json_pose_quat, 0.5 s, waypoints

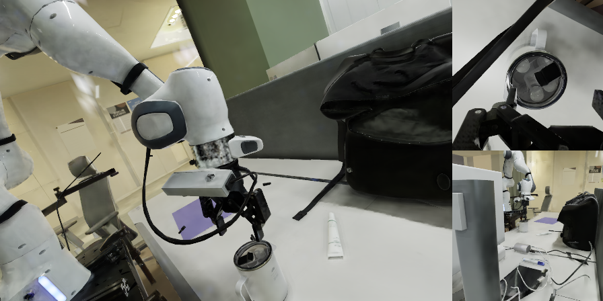R 370 -308 141, -10 6 -99, -37 92 9, 88. Camera 197 -704 415, 48 85 -21, 76 -52 -38
{"arm": {"position": [0.370, -0.308, 0.141], "rotation": [0.046, 0.191, -0.980, -0.037], "gripper": 0.088}}

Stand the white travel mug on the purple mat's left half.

{"arm": {"position": [0.407, -0.332, 0.136], "rotation": [0.136, -0.104, -0.985, -0.015]}}
